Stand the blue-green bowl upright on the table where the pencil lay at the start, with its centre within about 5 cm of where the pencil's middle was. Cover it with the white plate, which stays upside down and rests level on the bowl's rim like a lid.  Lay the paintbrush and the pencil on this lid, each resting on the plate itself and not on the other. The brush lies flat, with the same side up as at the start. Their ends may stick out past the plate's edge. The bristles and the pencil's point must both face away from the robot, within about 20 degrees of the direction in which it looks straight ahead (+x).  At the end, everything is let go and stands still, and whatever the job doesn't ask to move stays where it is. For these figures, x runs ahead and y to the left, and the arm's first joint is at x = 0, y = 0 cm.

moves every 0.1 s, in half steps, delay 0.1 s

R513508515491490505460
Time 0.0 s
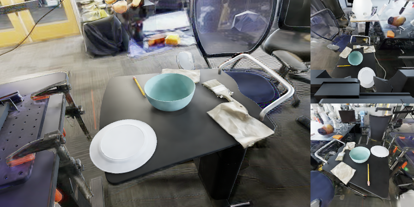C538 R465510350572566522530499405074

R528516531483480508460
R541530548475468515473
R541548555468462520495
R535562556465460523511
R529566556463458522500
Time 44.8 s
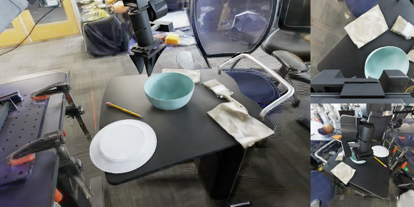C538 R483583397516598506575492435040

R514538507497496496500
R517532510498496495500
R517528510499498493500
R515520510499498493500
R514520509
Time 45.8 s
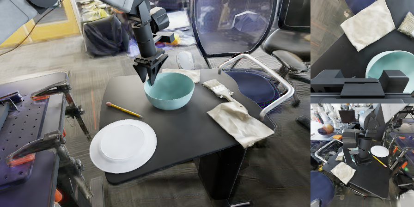C538 R484592398516598506577491436040

R511510505
R511506505
R509506504497498496460
R510508502497498496460
R505506503496498498475
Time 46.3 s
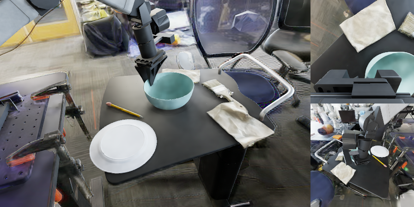C538 R485593398518598506577490436015

R500508500
R494510499
R491510496
R490508498
R490508498
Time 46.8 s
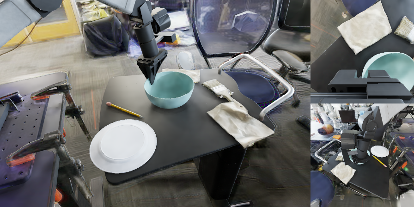C538 R487593398520598505576487437004

R490508498
R491508496
R491508496
R490508498
R490506498
R491506496
R491506496
R491506496
R490506498
R491506496
R491506496
R493506497
R482506505
R474506512
R458506522
R442506534
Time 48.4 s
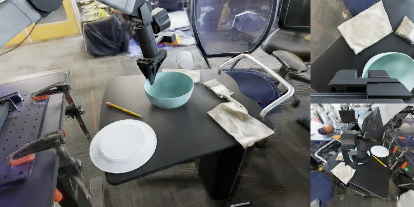C538 R487593399520598505577487437005

R422502547
R412494560505504504494
R409490570507506503494
R413488576512506503493
R419486581514508502493
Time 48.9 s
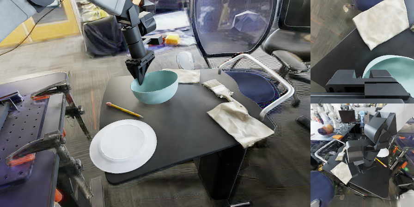C538 R474595404520598499578484440008

R420484584516508503493
R424484586517506501493
R430484582519506502493
R439484577519506502493
R458484564521506503493
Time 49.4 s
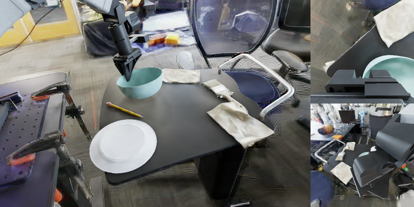C538 R461595412520598496578482440008

R465482561521504503493
R469482561522504501493
R469482561522504501493
R466482563520502500493
R468482562522502501493
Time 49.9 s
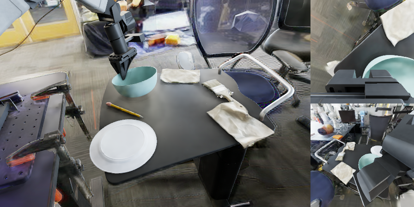C538 R457595414520598496577482439007

R471482561522502501494
R474482561522502501493
R475482561522502501494
R478482560522502501494
R482482558522502501494
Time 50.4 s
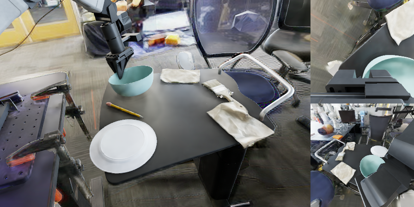C538 R453595416520598495577481439007

R484482557522502501494
R490484555522502501494
R490484555522502501494
R490484555522502501494
R491484551522500501494
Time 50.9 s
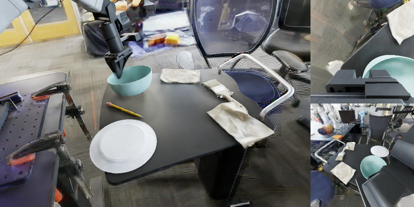C538 R452595417519598496577482438007

R497486545520500500494
R504486537517500497494
R509486533517500497494
R509486533517500497494
R509486533517500497494
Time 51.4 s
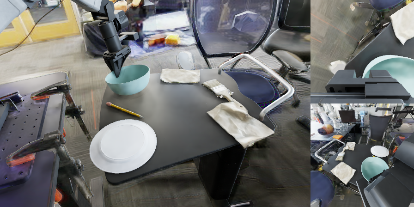C538 R450595419518598497576484437007

R509486533517500497494
R510486531515500496494
R510486531515500496494
R510486531515498496494
R510486531515498496494
R510486531515498496494
R510486531515498496494
R514484535515498496494
R517480539515498496494
R519480540515498496494
R524480538512498494494
R532484526506500492495
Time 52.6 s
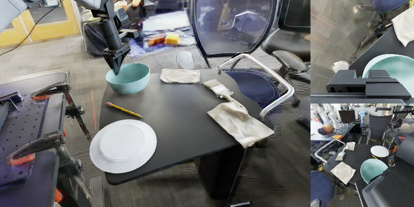C538 R449593423515599503577490437006

R535488514502500490495
R535490501499500488495
R533490496497500488495
R534490494497500488495
R534490494497500488495
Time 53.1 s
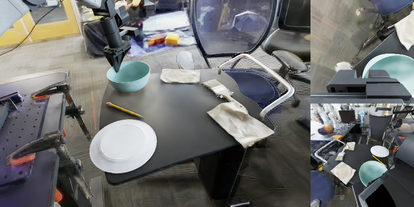C538 R449593426514599505577493436005

R534490494497500488495
R534490494497500488495
R529492494497500488495
R525492494499498488495
R520494494498498490495
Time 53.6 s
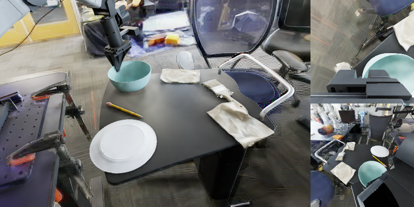C538 R450592427515599505577491437005

R517494497499500493496
R512494497
R508494497
R505494498
R503496499
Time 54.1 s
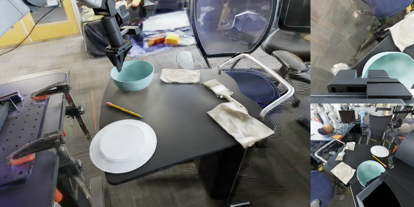C538 R452592426519598504577488437004

R500496500
R497496501
R497496501
R497496501
R497496501
R497496501
R497496501
R497496501
R498496499
R498500499
R498504499
R498504499502500501526
R498504499500500500526
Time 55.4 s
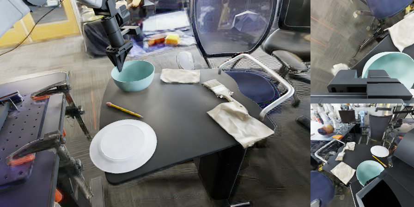C538 R453592426519598504577488437006

R498502499499500502523
R500496504
R500496504
R500496504
R498496504
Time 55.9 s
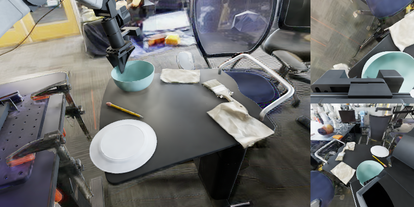C538 R453593426519598504577488437030

R494474499
R486454496
R483428494
R485404499
R501392489504506500500
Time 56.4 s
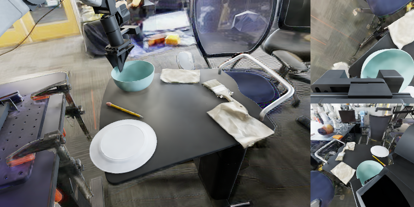C538 R452589424517598502577488437030

R518394475504514502500
R528426451502524505500
R540458426499532511500
R538484416497534512500
R530498408493534514520
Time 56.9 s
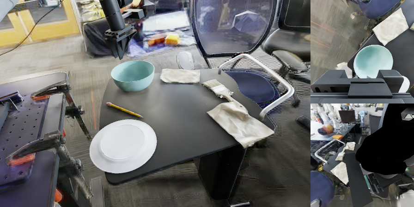C538 R457575418516599503569491429030

R519500414495534515520
R512494428498530514511
R511488430500532513500
R515484427501534512500
R509486434502532510500
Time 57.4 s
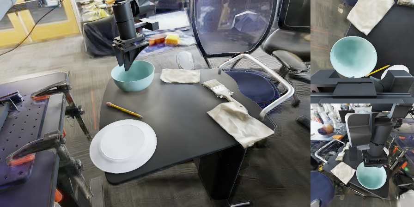C538 R464577401507600497553494415051

R507488428502534510500
R505490425501536512500
R503492437502530510500
R504492435502532510500
R498492428502536510500
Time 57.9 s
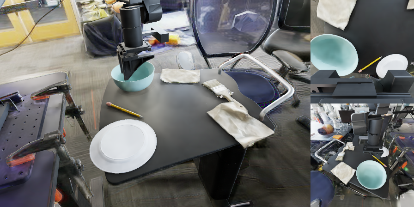C538 R467576385498600495533496406051

R494490442503530508500
R494490438503534508500
R495492436503536508500
R493492450503530508500
R490494442503534508500
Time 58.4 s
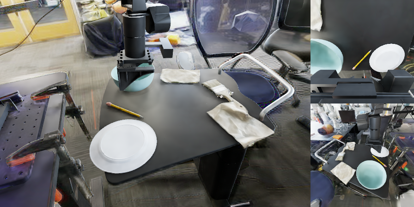C538 R466576371489599497511498401051

R486494436504538511500
R483494452503530508500
R484492446503534508500
R478492443502538510500
R466494435505544513500
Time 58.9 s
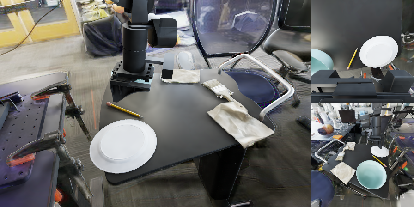C538 R464576358482598500489498401051

R465496428505548513500
R463522438504546511500
R463542456503540508500
R474544481503528504500
R484548501503516499500
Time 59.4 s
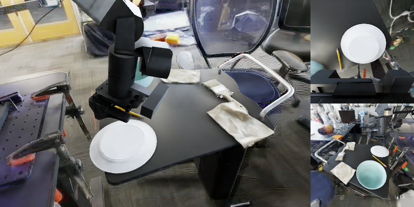C538 R456579344473596508460496408051

R494550513503508495500
R493556514503504495500
R486556511
R484554510
R482546509
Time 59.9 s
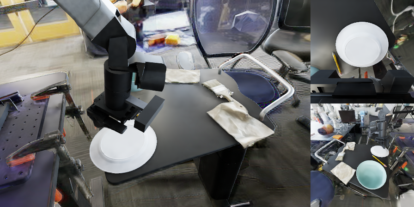C538 R455586344476596511455499410051

R484540510
R482536509
R481536508
R478536509
R476536509499500506500
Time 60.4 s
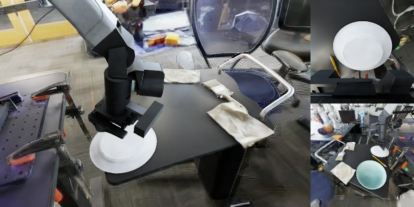C538 R455590344477597511455500411051

R478530509
R479524508
R481518507
R481516507
R480516506
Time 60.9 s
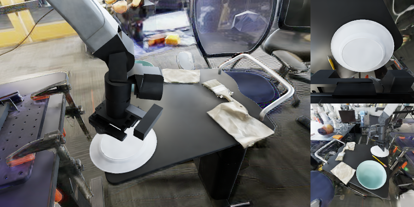C538 R454592345477597511455499411051

R480516506
R482514505
R488510503
R497504501
hold
